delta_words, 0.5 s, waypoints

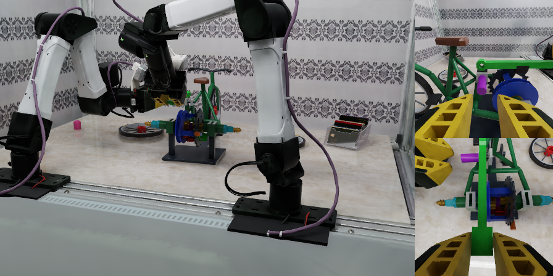R -87 226 1161, 15 77 61, 97 2 -26, 21. L -115 249 1304, 97 -1 -25, -25 0 -97, 24. Camera 398, 0 27 96, 100 -1 0

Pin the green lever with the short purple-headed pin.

R up 2 tipaway 0 close 21 L right 25 down 4 near 1 ccw 1 open 1
